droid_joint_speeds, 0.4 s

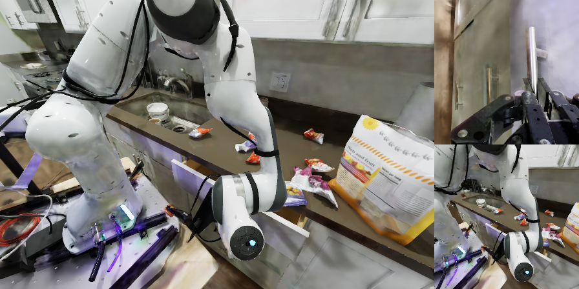R joints -19 44 -33 -138 81 111 -54, 287 -198 -115, 40 59 -70, 80 15 58, 13. Camera -8 -485 481, 56 60 -57, 73 -68 0

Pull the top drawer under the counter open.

[0.00, -0.12, -0.12, -0.04, -0.16, -0.03, 0.01, 0.70]
